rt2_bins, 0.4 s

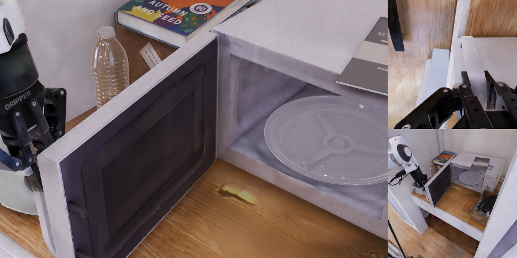R 461 137 190, 2 -27 -96, 100 9 0, 22. Camera 117 -334 641, 66 48 -57, 59 -81 0

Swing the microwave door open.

0 128 128 128 127 128 128 254
